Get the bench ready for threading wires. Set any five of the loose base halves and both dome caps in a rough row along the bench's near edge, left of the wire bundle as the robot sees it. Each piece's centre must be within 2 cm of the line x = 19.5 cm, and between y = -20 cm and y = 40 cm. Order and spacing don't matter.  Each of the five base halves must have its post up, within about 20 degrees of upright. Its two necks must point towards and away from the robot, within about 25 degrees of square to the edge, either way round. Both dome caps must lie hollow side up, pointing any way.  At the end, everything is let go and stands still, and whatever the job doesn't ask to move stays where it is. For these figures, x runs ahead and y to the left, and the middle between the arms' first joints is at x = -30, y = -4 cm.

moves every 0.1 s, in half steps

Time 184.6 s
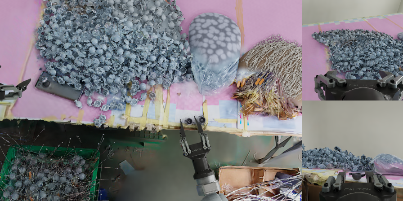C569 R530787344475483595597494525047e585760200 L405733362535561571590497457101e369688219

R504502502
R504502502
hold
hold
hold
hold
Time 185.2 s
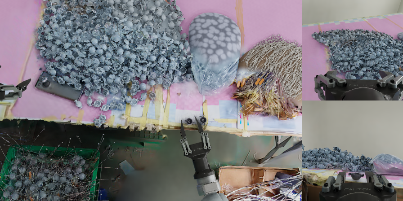C569 R530787345475483595597494525047e585760200 L405733362535561571590497457101e369687220

R498500500 L522520496494512506460
R496498498 L544542492491524513460
R496498498 L536536495491520511460
R496482498 L534540493491518511460
R496466498 L542546493489524515460
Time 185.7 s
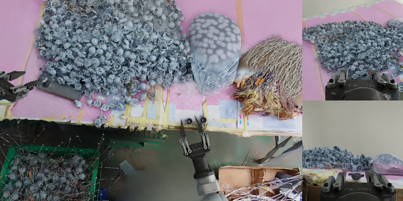C569 R530786344475484596597494524047e586759200 L415741361541569560581502442041e369680227

R496464498 L536538493491520511465
R501454492 L532536495491520511480
R507446483 L542548493489524513492
R507452485 L534536495493520511500
R526466478 L530534494493518511500
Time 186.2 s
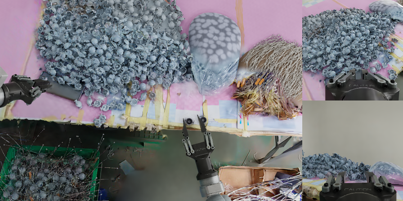C569 R532778342475484596597494524047e590756195 L425750359544577546569504427014e370670240

R550478470 L534542493489520513500
R550482470 L538538493491520513500
R546476468 L534538495491520513500
R549472464 L539546491489524513500
R544476470e521474462 L536536495493522511500
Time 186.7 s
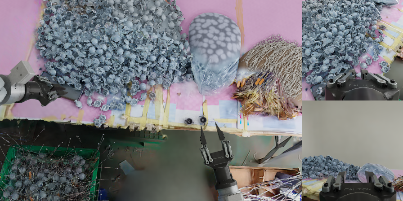C569 R545775335475484596597494524047e600750189 L434759358543585532554505416014e375663254

R542474469e515474463 L532538495493520511500
R551472464 L536544493489522513500
R546478468 L536536495491520513500e541474565
R540478471 L532534497493518511500e541478561
R538476471e513472467 L530538496493518511500
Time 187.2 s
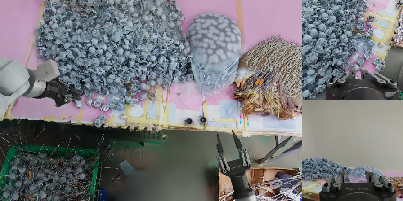C569 R558770327475484596597494524047e606741181 L444769356538591517536502407014e385657270

R536478473e505476467 L530536496493518511500
R526482480 L520526496495512508500
R509488489 L514522501496506504500
R498490498 L508522503
R494490498e477510488 L508520503
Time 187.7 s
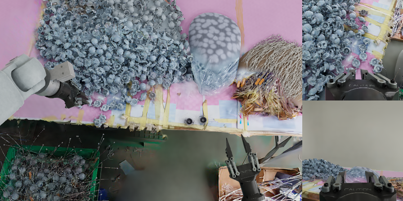C569 R563769324475484596597494524047e608738176 L449776355535593510529500404014e391657278

R494490498e473512484 L508514503
R498494498 L508512503500502500500
R496494500 L508512503
R496494500 L506512504
R498494500e475510488 L506512504
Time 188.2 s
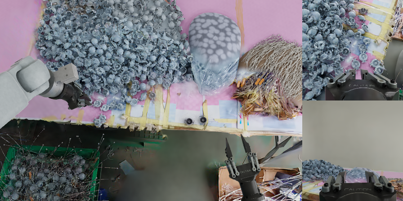C569 R562768324475484595597494525047e605739175 L450780355535593510528500404014e392659280

Re469512486 L504508504
L502502504
L502498504
L502498504
hold
hold
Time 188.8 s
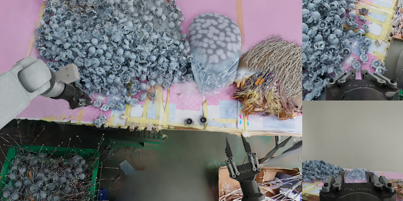C569 R562767324475483595597494524047e602740173 L451780356535593510528500404014e393659281

hold
hold
hold
L515512507
L527522512
L521516506
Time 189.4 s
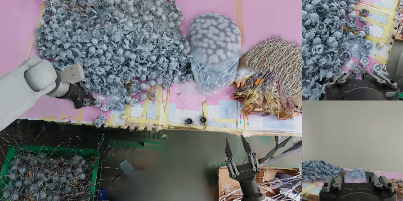C569 R562767324475483595597494524047e601740173 L454783357535593510528500404014e395661284

L508512505
L506518506
L506516502
L502508500
L498502502500502500485
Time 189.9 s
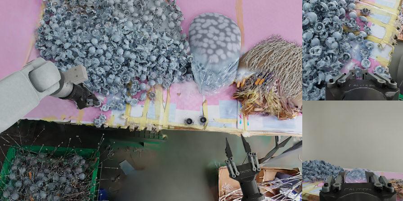C569 R562767324475483595597494524047e601740173 L456786358535593510528500404011e396662285

L500502500500502500485
L498502500500500502492
hold
L500490498
L500480496
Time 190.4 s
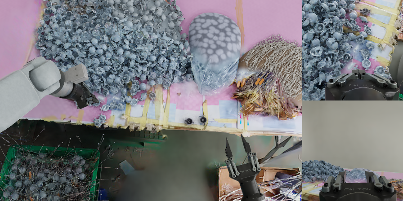C569 R562767324475483595597494524047e601740173 L456785358535593510527500404003e396662285

L496474494500486500498
L491476489500470500498
L497486486498480498498
L505494490
hold
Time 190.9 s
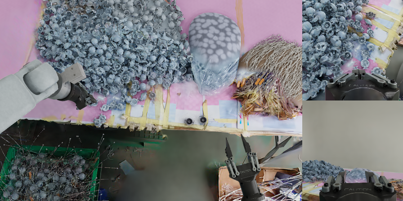C569 R562767324475483595597494524047e601740173 L454781357533593514539500408003e392660281

hold
L498500494500482500498
L491500489500466500498
L492500477500462500498
L494498478500462500498e484490477
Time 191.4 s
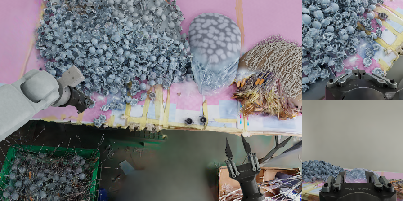C569 R562767324475483595597494524047e601740173 L452781356529593522561500420003e388661276

L496498478500464498498e493482485
L490504477498464502498
L488506475498462500498
L494502476498462500498
L492502477498462500498e502482496
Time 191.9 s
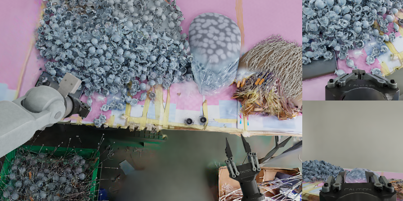C569 R562767323475483595597494524047e601740173 L449781352520593531583501444003e385661272

L496502478500464500498e508474503
L493510483500476502498
L497518484498488500498
L497518490498492500498
L497518492498492500498e513490515
